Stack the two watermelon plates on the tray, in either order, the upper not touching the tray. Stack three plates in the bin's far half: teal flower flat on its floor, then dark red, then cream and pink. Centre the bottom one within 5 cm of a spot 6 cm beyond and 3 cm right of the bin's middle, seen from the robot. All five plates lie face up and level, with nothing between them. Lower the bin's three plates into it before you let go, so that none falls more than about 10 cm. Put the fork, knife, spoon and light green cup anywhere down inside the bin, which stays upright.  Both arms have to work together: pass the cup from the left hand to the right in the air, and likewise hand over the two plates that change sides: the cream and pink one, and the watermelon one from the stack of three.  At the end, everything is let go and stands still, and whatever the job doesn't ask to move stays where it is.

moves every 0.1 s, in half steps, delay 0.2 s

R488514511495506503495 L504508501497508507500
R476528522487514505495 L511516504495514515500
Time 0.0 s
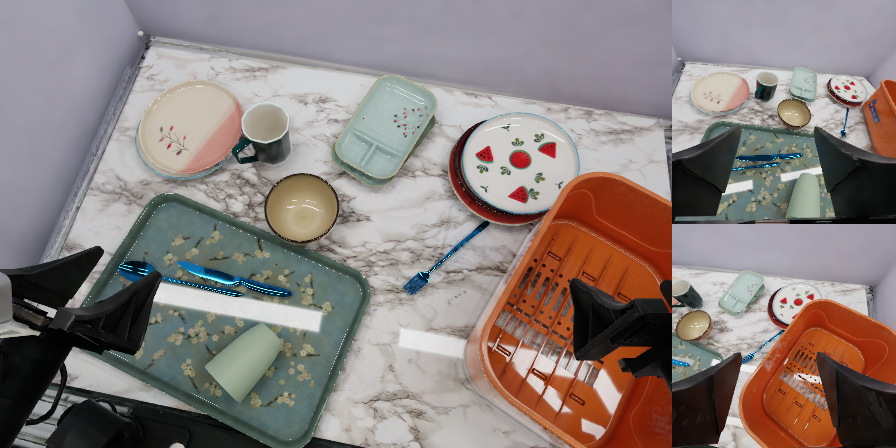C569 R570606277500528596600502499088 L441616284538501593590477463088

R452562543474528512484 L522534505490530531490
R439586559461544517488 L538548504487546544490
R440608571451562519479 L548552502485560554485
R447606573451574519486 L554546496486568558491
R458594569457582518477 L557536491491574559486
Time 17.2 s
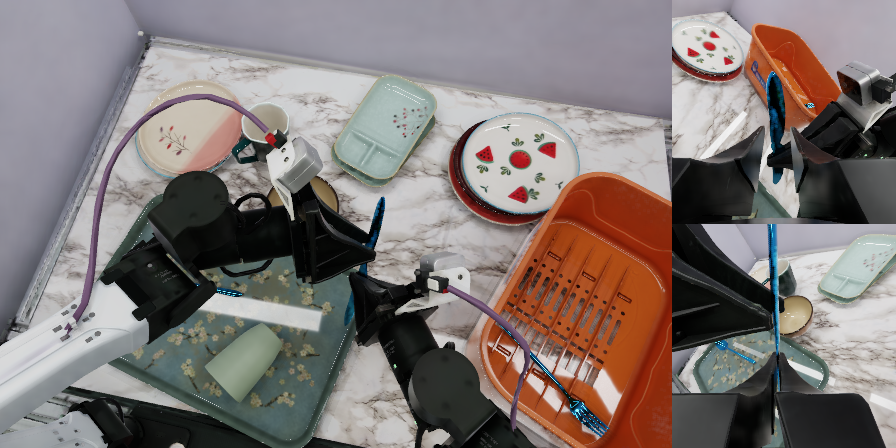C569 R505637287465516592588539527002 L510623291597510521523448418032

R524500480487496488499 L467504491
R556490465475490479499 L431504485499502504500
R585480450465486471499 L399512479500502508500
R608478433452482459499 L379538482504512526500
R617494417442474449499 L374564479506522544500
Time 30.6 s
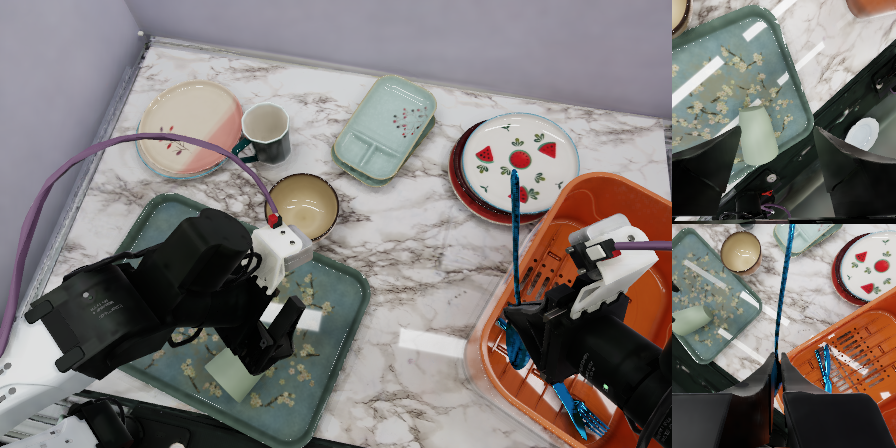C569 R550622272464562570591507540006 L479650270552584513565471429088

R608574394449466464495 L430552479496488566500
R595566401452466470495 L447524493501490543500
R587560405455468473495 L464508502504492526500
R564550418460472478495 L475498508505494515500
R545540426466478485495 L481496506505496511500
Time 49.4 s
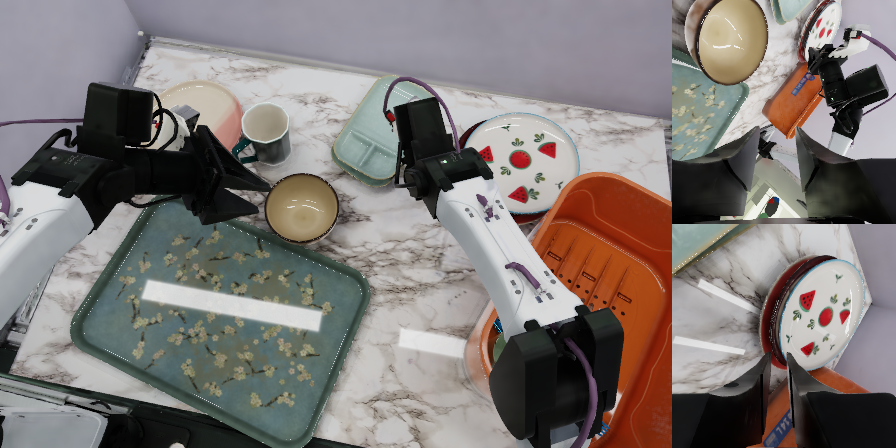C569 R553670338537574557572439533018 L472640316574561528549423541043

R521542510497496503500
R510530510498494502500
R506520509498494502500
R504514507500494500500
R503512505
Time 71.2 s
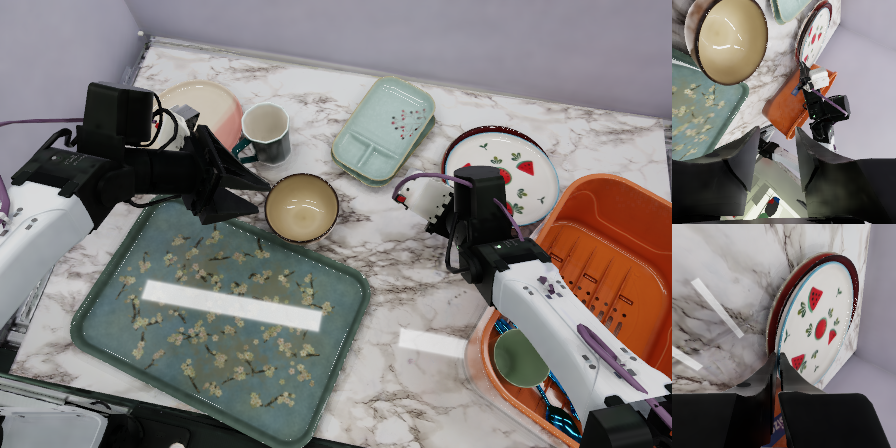C569 R557675324505574567543438565004 L472640316574561528548423541043

R505512493
R505512493
R505512493
R505510493
R505510493
R505510493
R505510493
R502510491
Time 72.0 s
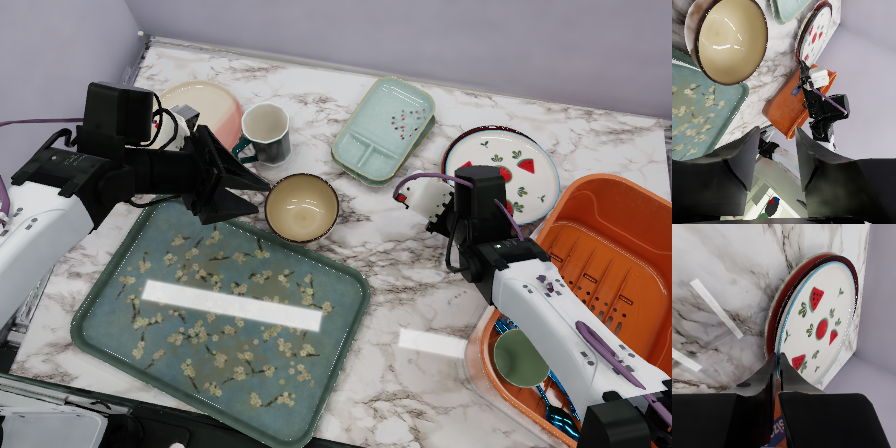C569 R557676324505574567543438565004 L472640316574561528548423541043

R502510491
R502510491
R503510493
R501498494
R501486494
R496474493
R492464492
R484462483
R474460477
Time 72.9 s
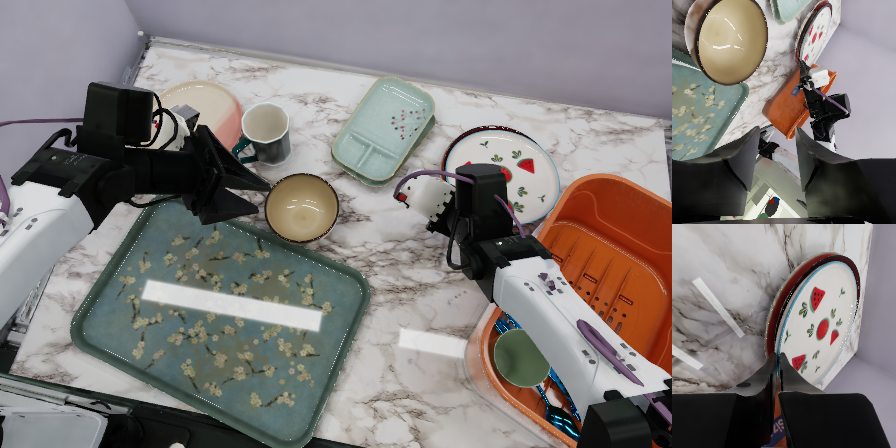C569 R558676324504575566543439567004 L472640316574561528548423541043

R469464470
R463466461
R465478461
R463488461
R466488469
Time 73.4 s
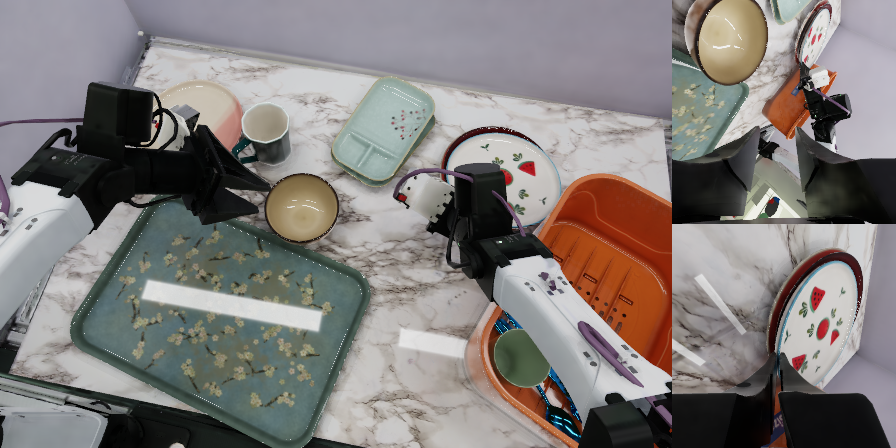C569 R557675322506576564543440567004 L472640316574561528548423541043

R466486469
R467484470500498502519
R466486469498496502519
R467484470498496502516
R469472482
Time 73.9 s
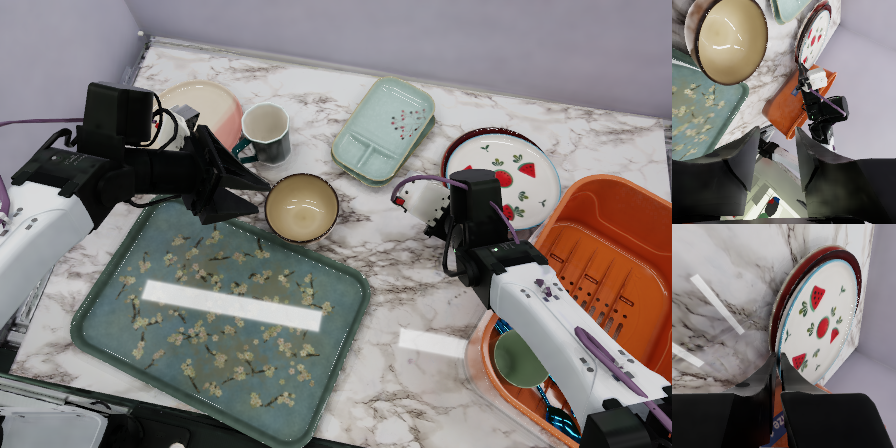C569 R557676321508575565543439566013 L472640316574561528548423541043

R470472486505496503500
R476476493505496505500
R482480502505496505500
R493482504508498507516
R498482502508498508516
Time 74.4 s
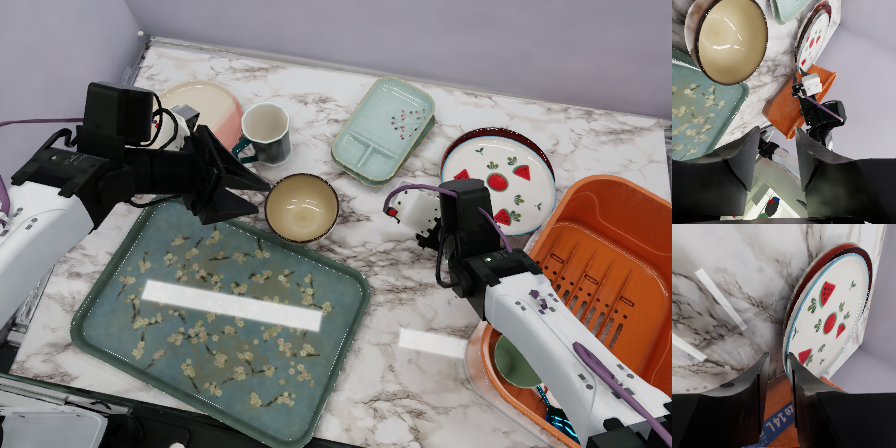C569 R554676316508577563543440568022 L472640316574561528548423541043

R501482504508498507511
R503480514510500506500
R506482519511500504500
R506486519511502502500
R509486521510502500500
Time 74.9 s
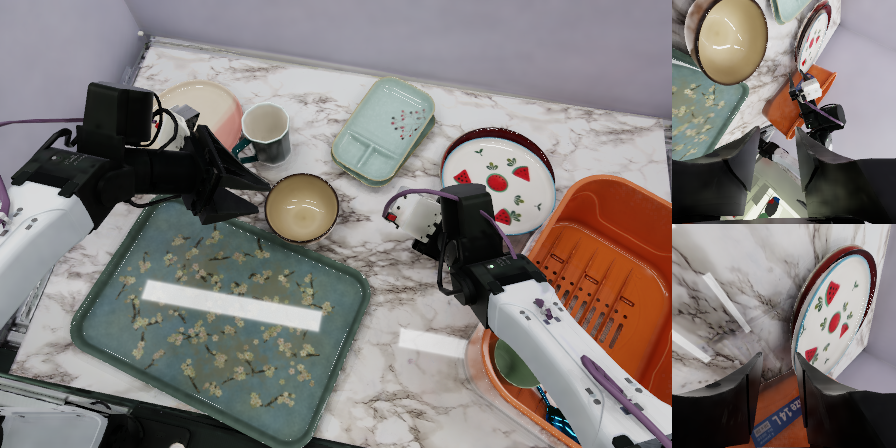C569 R553675314504578562544442569038 L472640316574561528548423541043

R509482523510502500500
R509482523512502499500
R505482523510500500500
R504484520510500500500
R503486516506500501500
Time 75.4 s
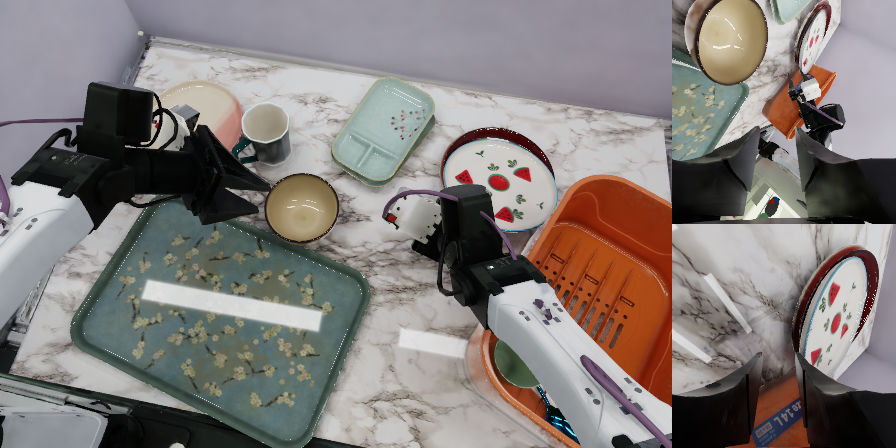C569 R552675314504578563544442569038 L472640316574561528548423541043

R505490511
R506492507
R503494505
R501494506
R499494504
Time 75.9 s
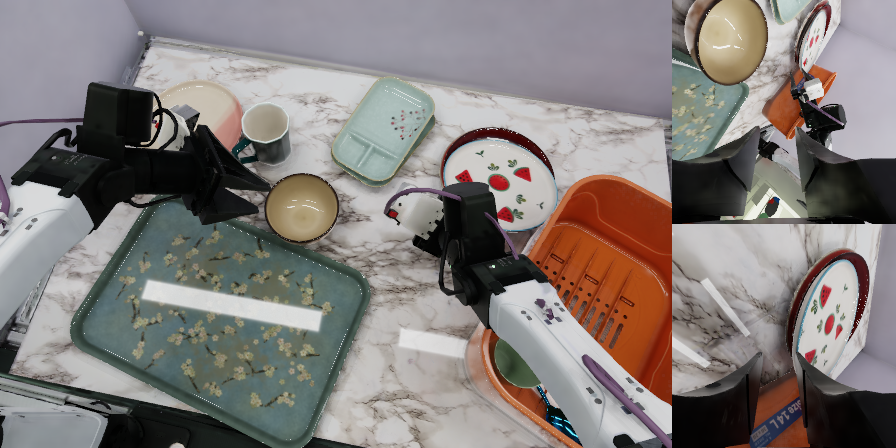C569 R553674315504576565545441567038 L472640316574561528548423541043

R499494504
R499496504
hold
hold
hold
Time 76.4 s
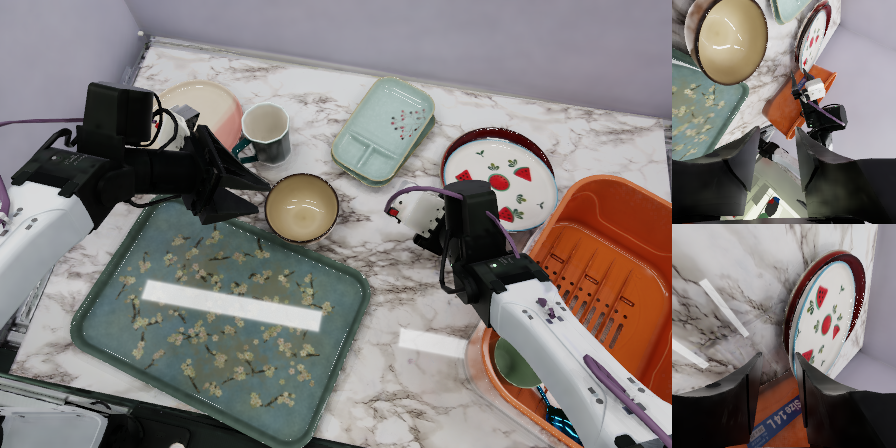C569 R553673316504575566545440566038 L472640316574561528548423541043

R502504498
R500504498
R499504496
R502502498
R500504498
R500504498
R509504504496500499500
R517506511492500500500
R522512518489500498495
R524526517485500499495
R518548508483498498493
R512562497481498498500
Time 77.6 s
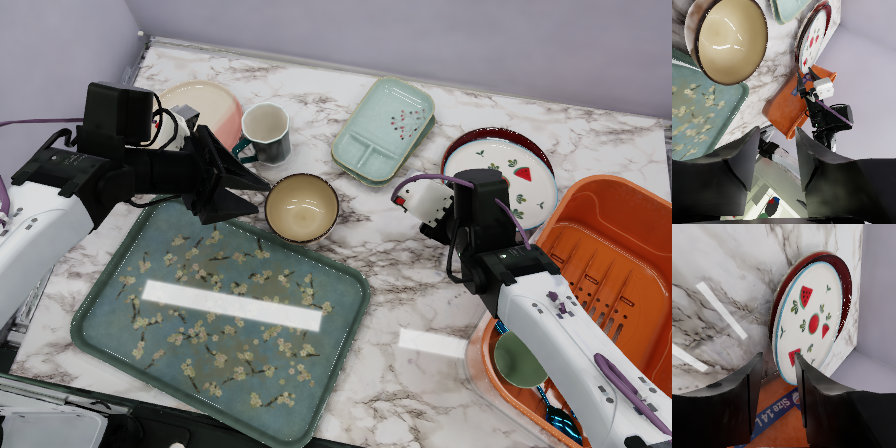C569 R555669320504574567546439564035 L472640316574561528548423541043

R505554493485496499500
R501540494487496499500
R499530494490498500486
R499528494492498500486
R498530492492498500490
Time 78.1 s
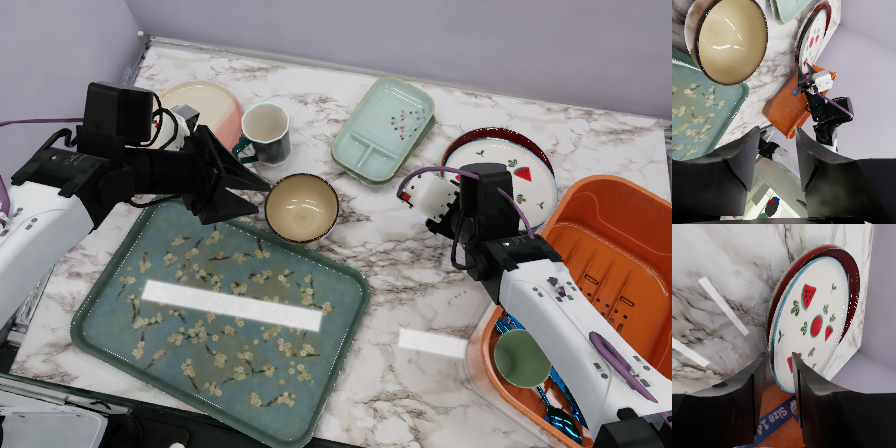C569 R558673321504576564545441567028 L472640316574561528548423541043

R499530494492498500500
R501528494492500500500
R501520494494500499500
R501510496498500498483
R500502498498500500483
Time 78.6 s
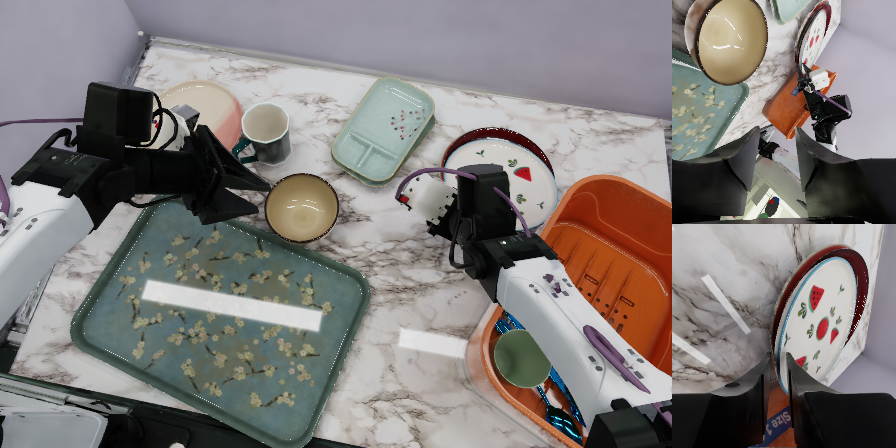C569 R557676321504578562545443569017 L472640316574561528548423541043

R499504494498500500491
R496506493496500501492
R496506493496502501492
R497506495496502501492
R497504495
R499506494
R499506494
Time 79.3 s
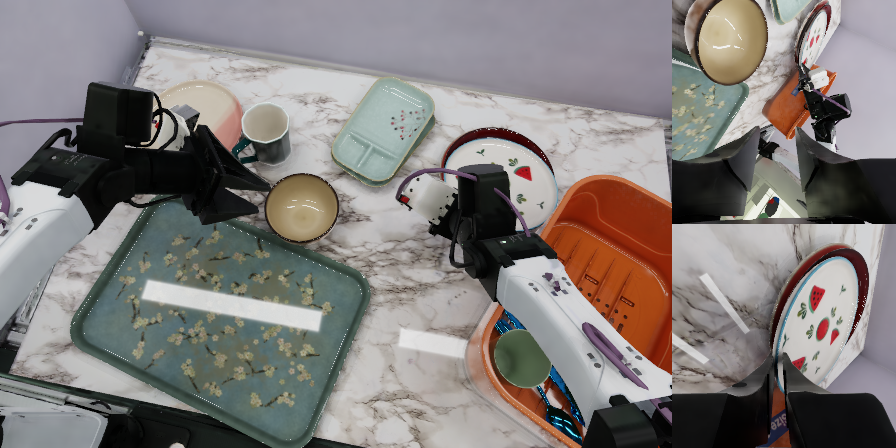C569 R558676321504578562544442569009 L472640316574561528548423541043

R501506494
R499506494
R501504494
R501506494
R501506496
R501506496
R501506496
R501506496
R500490498
R498478500
R488450509
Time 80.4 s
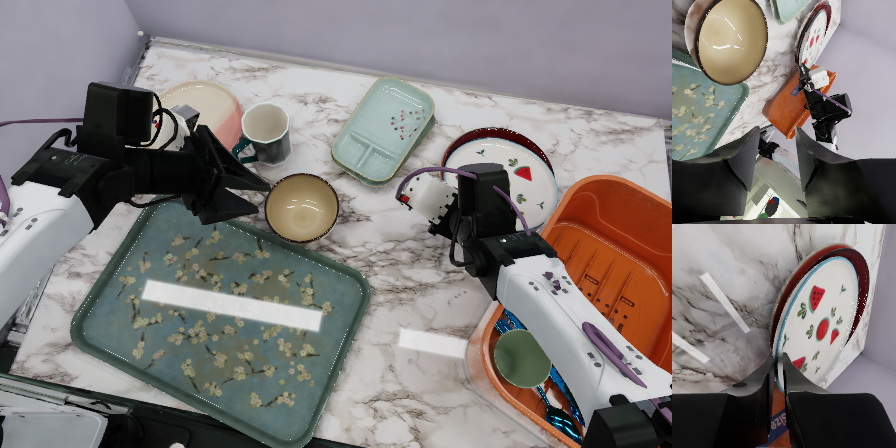C569 R558676321504578562544443569009 L472640316574561528548423541043

R477426517
R460400531
R447380547510496498492
R424372535512480497493
R405372515512466499493
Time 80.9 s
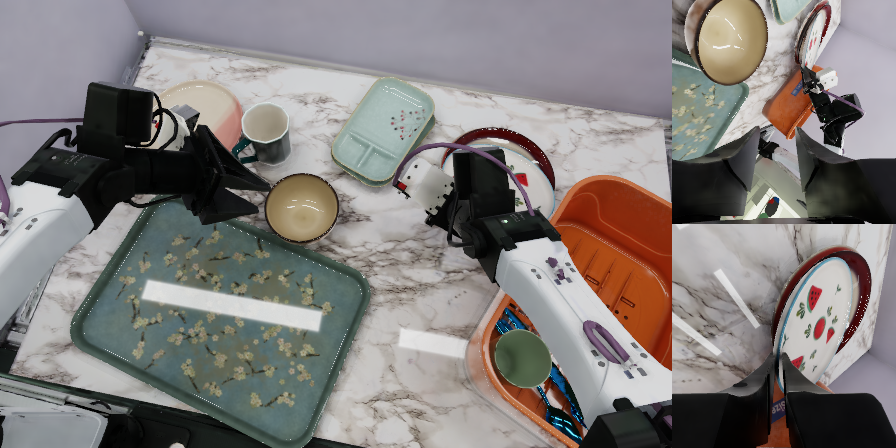C569 R555670321504583555549450572008 L472640316574561528548423541043

R391386479511450502494
R382390465511438506494
R370390449512424510494
R355384436512414516494
R351386429511410520494
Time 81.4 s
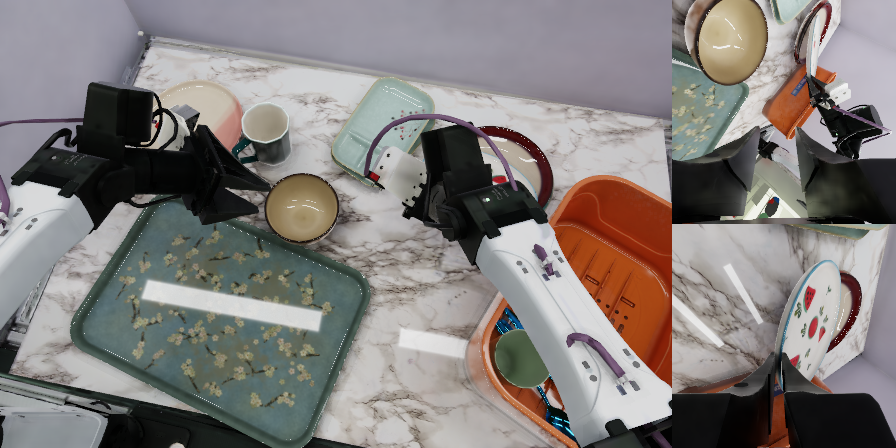C569 R543660317500587549542456579007 L472640316574561528548423541043

R356394425511410520494
R376402431510418518494
R395404443514426517494
R420394473524440517494
R434386498535450519494
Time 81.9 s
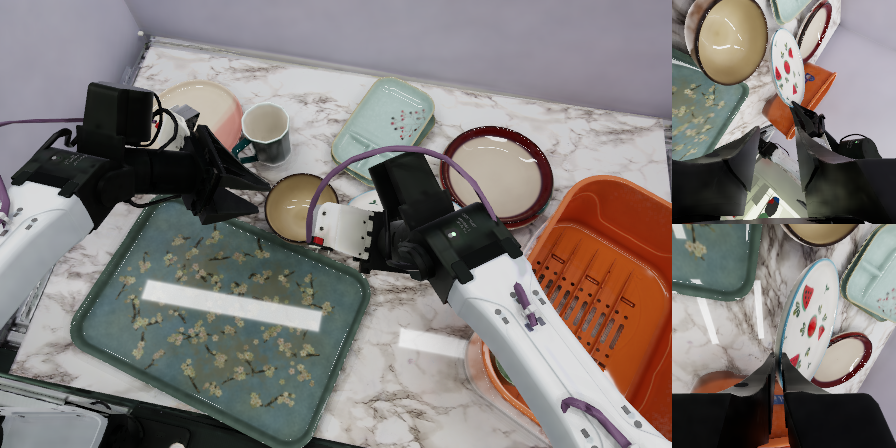C569 R520656298474593527509474596007 L472640316574561528548423541043

R449386521541462520494
R458392534545468519494
R462394541548474520494
R465396545548476520494
R465396545548478520494
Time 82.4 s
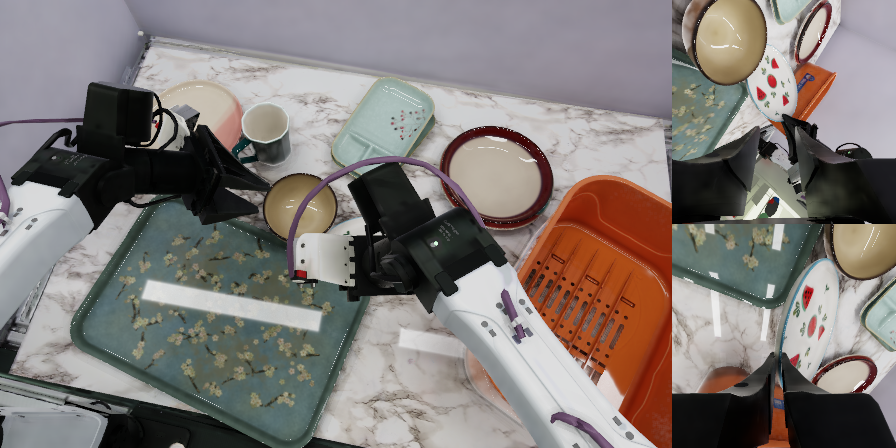C569 R515655290469594515496483598007 L472640316574561528548423541043

R465396545548478520494
R467400544545480519494
R468412542543482517494
R472438539534486515494
R479470535523490509494
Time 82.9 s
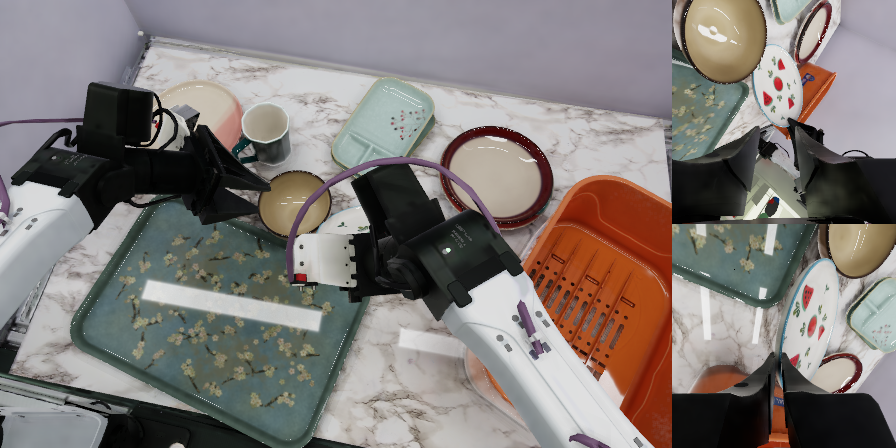C569 R513648291465591521492475596007 L472640316574561528548423541043

R490500527511496504494
R495514522
R498516517
R501518512
R504520507
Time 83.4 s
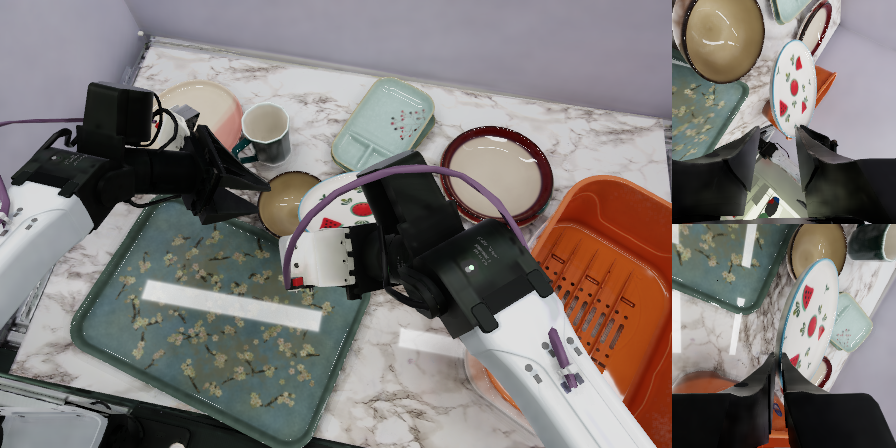C569 R510640294458585530487461591007 L472640316574561528548423541043

R505520505495504497494
R505518503495502497494
R504514499
R503508497
R503504497
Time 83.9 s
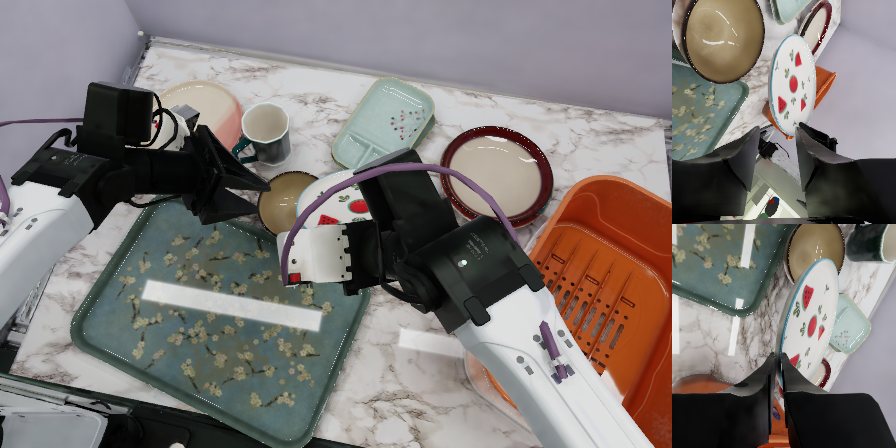C569 R509641296458586530487461591007 L472640316574561528548423541043

R505502497
R503502497
R503502497
R503502497
R503502497
R503502497
R503502497
R503502497
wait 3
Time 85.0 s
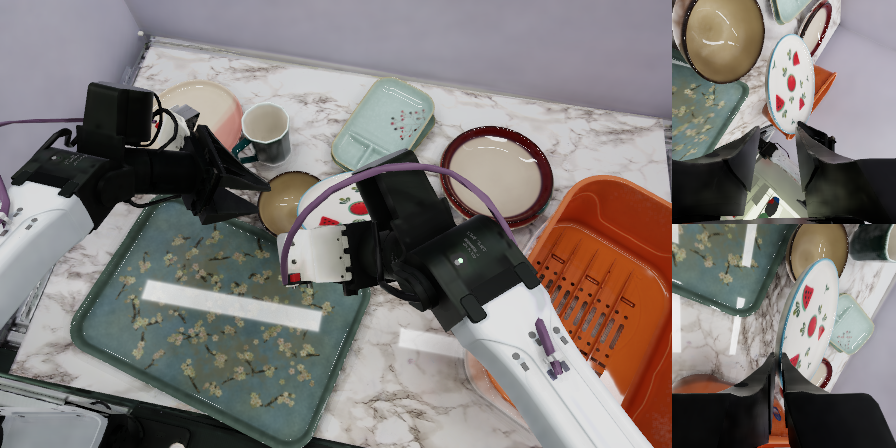C569 R509642295459586530487462592007 L472640316574561528548423541043

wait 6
R501484496 L500492498496500499500
R501470494 L499486496491500498500
R500448492 L497470495481500498500
R498424490 L496456493474500495500
R493416495 L496458493472500494500
R491430496 L497470484470500494500
R494468493 L498488482474500495500
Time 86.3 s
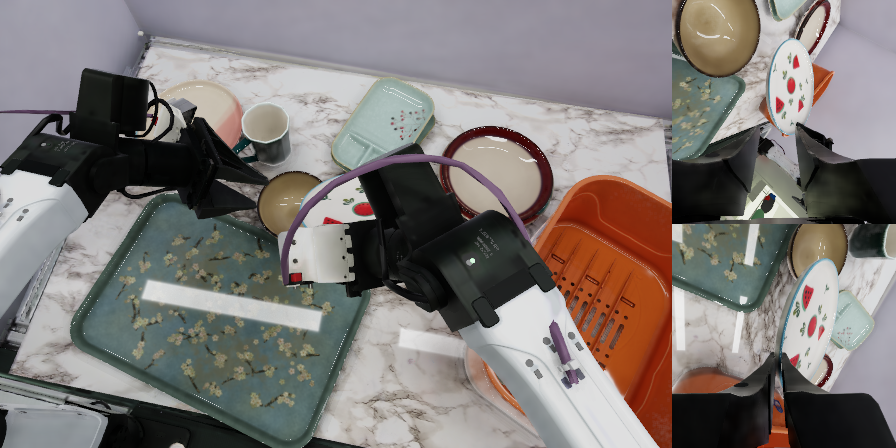C569 R510636294459586530488462592007 L472635317574562526548424544043

R496498493493500495494 L499496486481500496500
R494510493493500495494 L500498490487500497500
R491508498495498497494 L501496494489500496500
R490500502 L502496498491500496500
R488498503 L502496498493500495500
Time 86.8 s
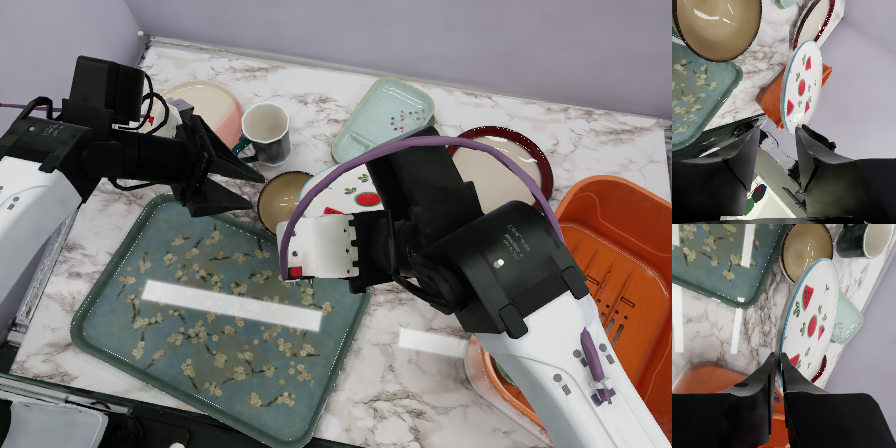C569 R511629293459586531489462592007 L472633315574564520548428550043

R488498503 L500496500495498497500
R490496502
R492494500
R496494501
hold
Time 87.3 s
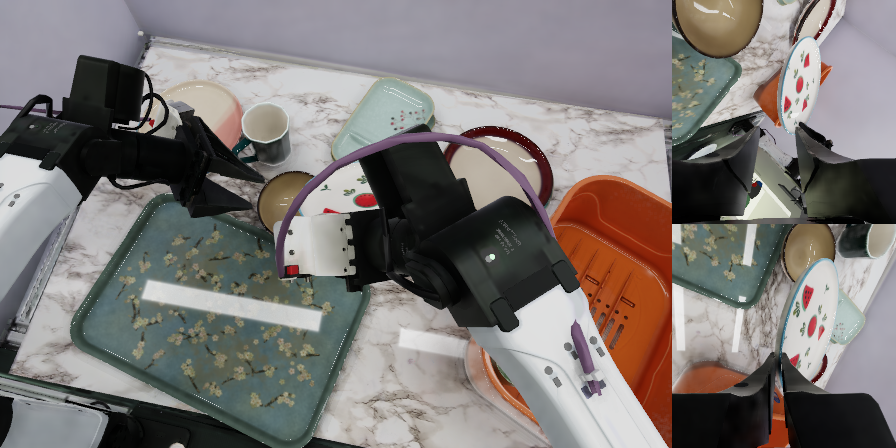C569 R510630294459586530489463592007 L472633315575563518547429553043

hold
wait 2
L522506497
L542516497500500500500
L564528494
L580542490
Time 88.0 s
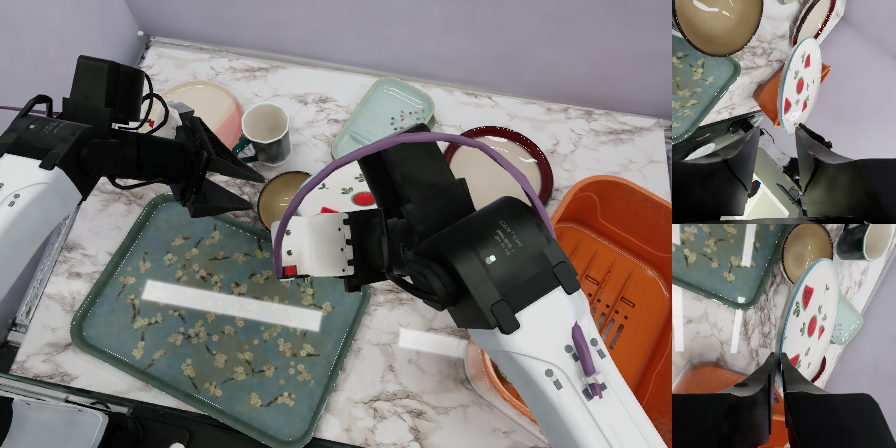C569 R510629294459586530488462592007 L472633315576563518546429554043

L580554490
L575556496501496504500
L548544506503494503500
L525536511501492504500
L507528513501492504500
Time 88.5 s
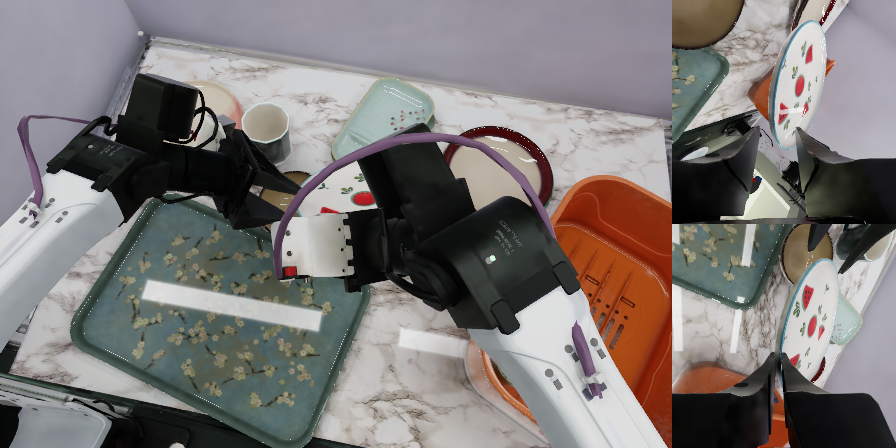C569 R510629294459586530488462592007 L486636311577562515546429553043

L502526510501494506500
L501528506501496506460
L501528504501496506460
L500526502501498506472
R494502493 L503510505502498502494
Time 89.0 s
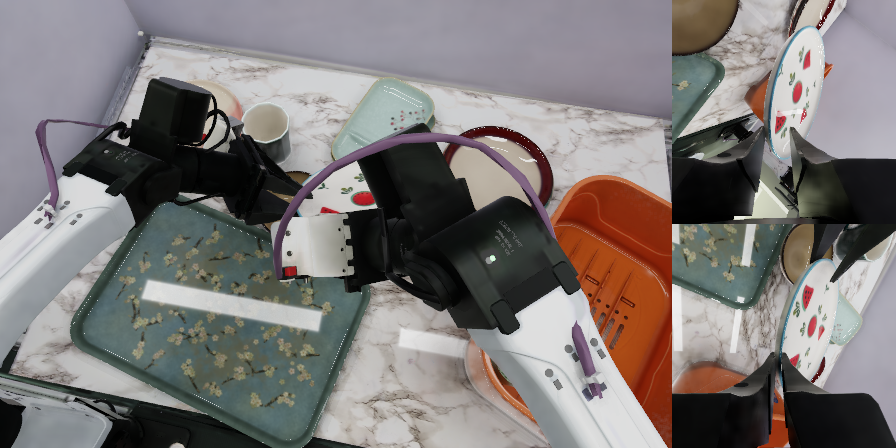C569 R510629294459586531488461591007 L488638312577562517545429554018

R495500495 L504506507502498502494
R493500495 L504506507502498502494
R492500493 L503504505
R492500493 L501504506
R490498494 L499504504
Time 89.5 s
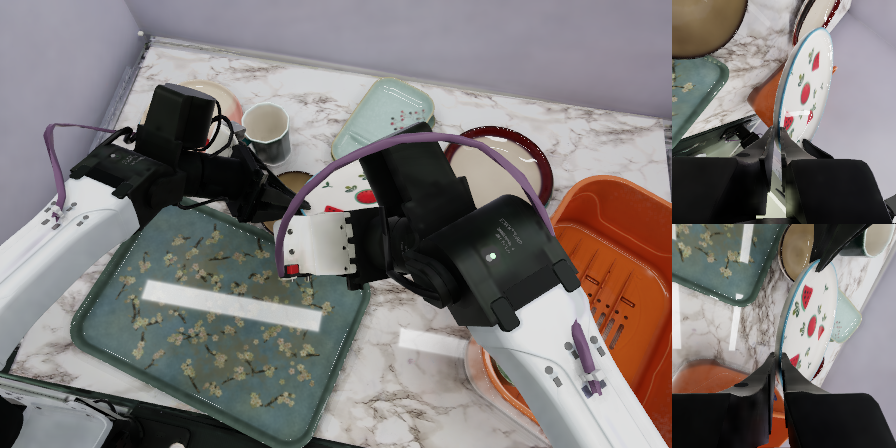C569 R511630295461586531488461591007 L488640312576562517546429554007

R490500494 L499504504
R493500495 L499502504
R491498496 L499502504
R491498496 L499502504
R491498496 L499502504
R493498495 L499502504
R493498495 L499502504
R493498495 L499502504
R493498495 L499502504
R493500495 L499502504
R493498495498500502530 L499502504
R493498495498500502530 L499502504
R499500494498500500526
R528506498497506488500 L509466486503510487494
R551492497498510484500 L516440478505516478494
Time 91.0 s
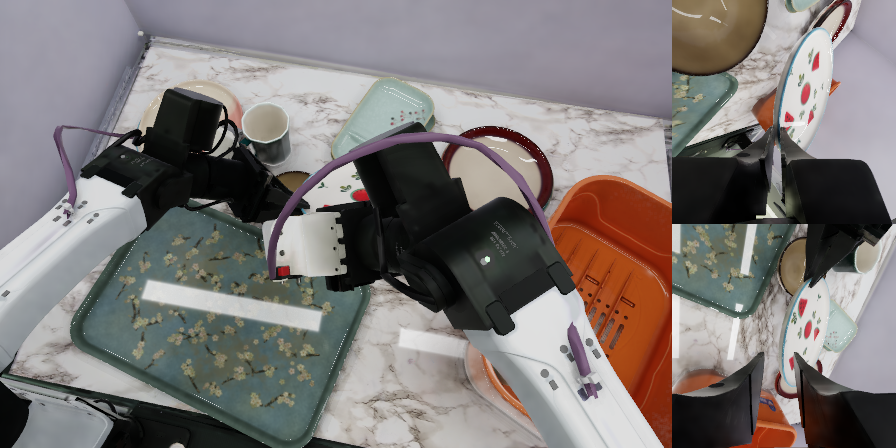C569 R505628294453583530487460591035 L487647315569569521548434558007

R559476491498510484500 L518436478507516476494
R585466495500520484500 L499438476512516481494
R611466502502532483500 L479444472519514484494
R628522531504552483508 L437456467529510494494
R630572559507568484508 L399482461535506502494
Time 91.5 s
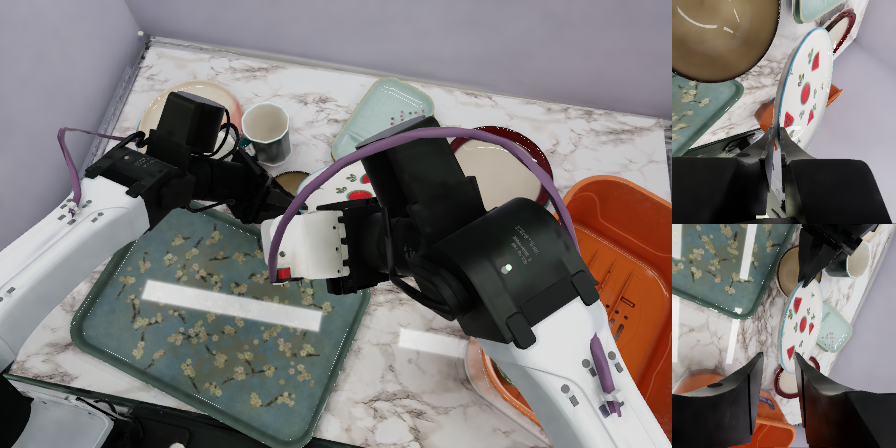C569 R507623293452582531489459591036 L486647315568570523548434558007

R621624584507576484509 L372502449539504510494
R608644609509580486500 L360512443542502515494
R601642623516582488507 L362512430540504516494
R600636627520582489500 L366512421538504516494
R600644627520584489500 L375514407532506513494
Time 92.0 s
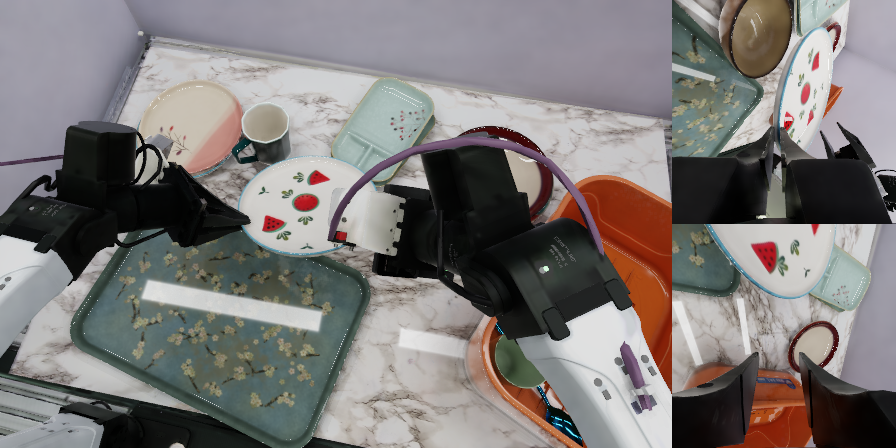C569 R525635300467582546519458589047 L463644308563566541549426545007

R601652625518584490500 L384520391523508509494
R603652614516584488500 L397534377511510506494
R605644606516582488500 L408544371507512505494
R594616584514570489500 L434578388500508508494
R586596563512560487500 L461604406494506511494
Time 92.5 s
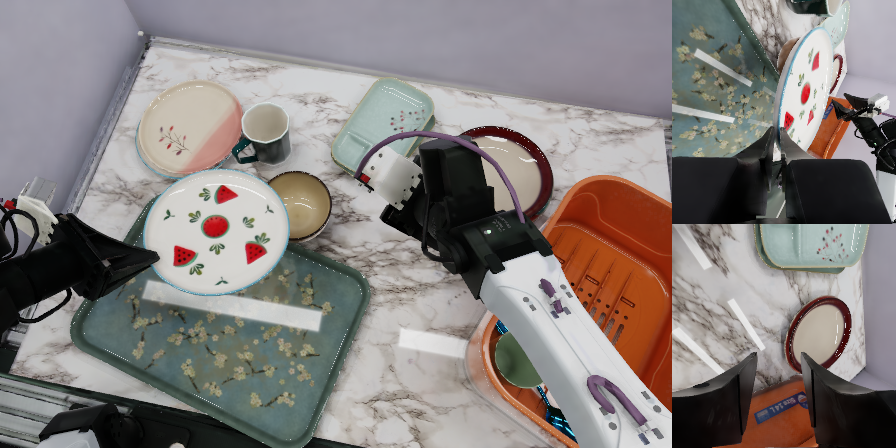C569 R537658320489577562553451569051 L432645294545563563557425534007

R569562536508544488500 L500604436492508508494
R556538520505532487500 L516590462489506505494
R547526510503522485500 L516554482491504498494
R546526504501518485500 L513528495495504495494
R546528502498518484500 L514514497493504489494
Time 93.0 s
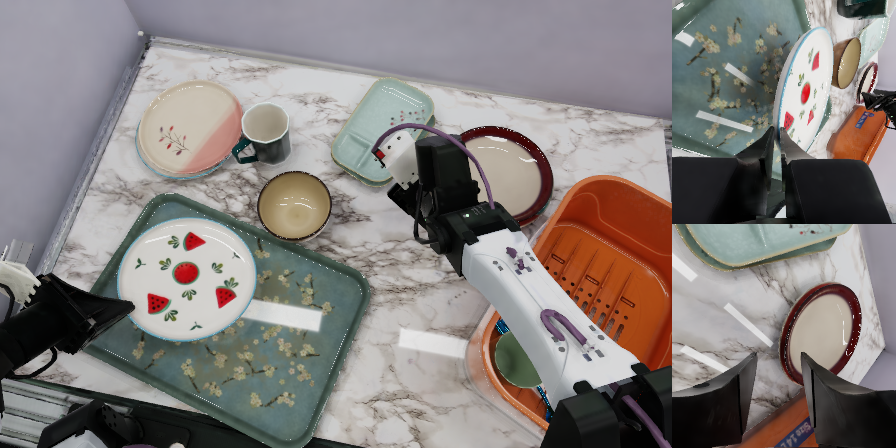C569 R543670330503574568567449553051 L422660281532568565565434537007

R545530498497516484500 L517510494493504487494
R542532497495516485500 L521512491491504486494
R536530494493512487500 L522512489490504484494
R525518492496508491500 L520512489490504484494
R513506493499504494500 L518510490493504485494
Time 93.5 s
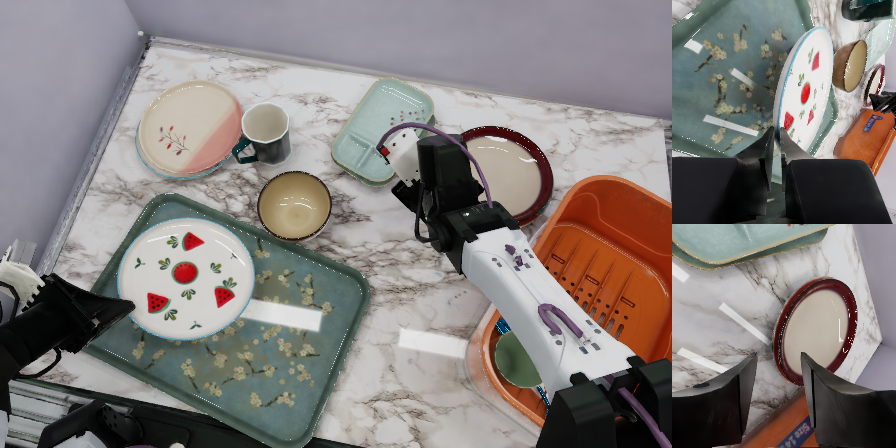C569 R546671331509573568568446549051 L421662282530568566567435536007

R505500493 L517502492495504489494
R499500494 L515496495498504490494
R497496497 L511496495500502492494
R496494499 L509496496
R496494501 L505498497
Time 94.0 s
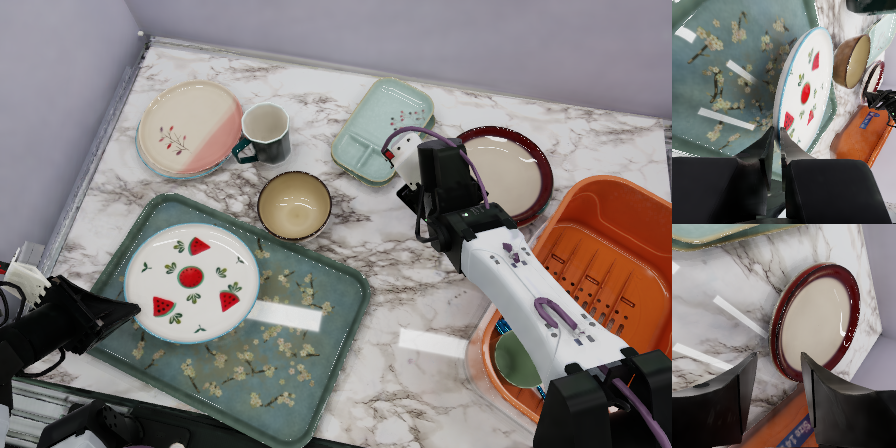C569 R549674330514573566568444548051 L422663281534569564564434538007

R496494501
R494492501
R496494501
R496494501
R496494501
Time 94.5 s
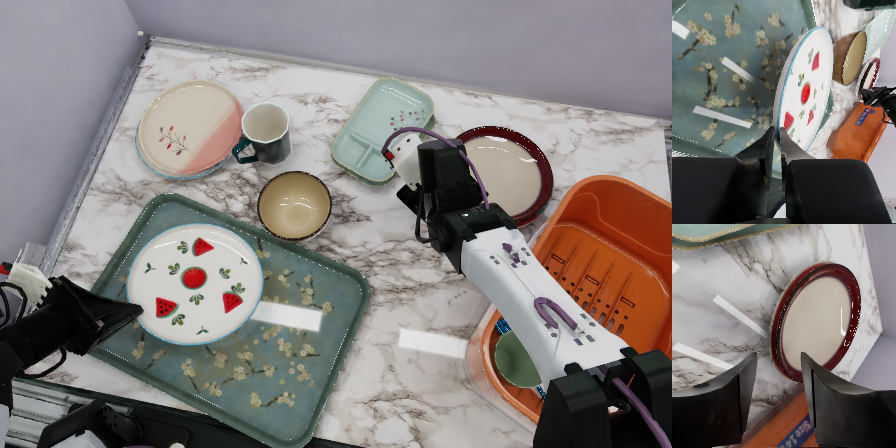C569 R549674330514574566568444548051 L424663280536568563563432538007

R496494501
R496494501
R496494501
R501510504504498499500 L498516500500502500494
R506526509507498496500 L496532501500506500494
R513538513507498496500 L496552499500508498494
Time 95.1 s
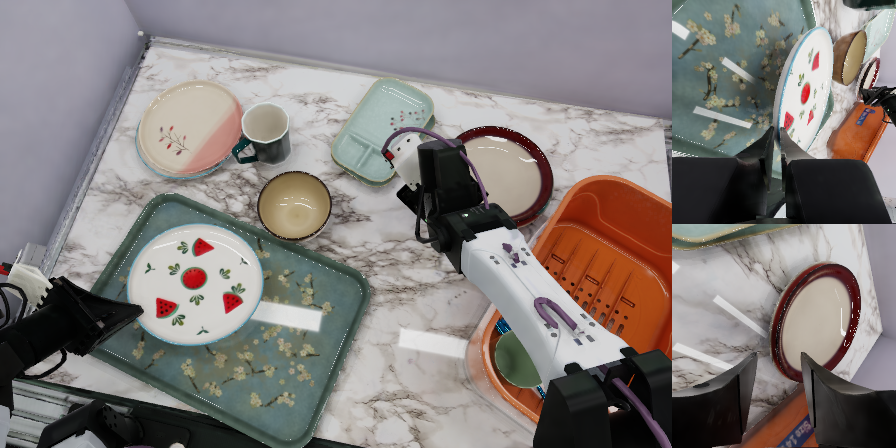C569 R549674330514573567568444548051 L424663280536568563563432537007

R516540519507500496500 L491562504504512499494
R522538526505500497500 L490558508509512502494
R528548526 L488550511511514504494
R531560520 L491526514513512505494
R528568514493500497500 L491510514513510505494
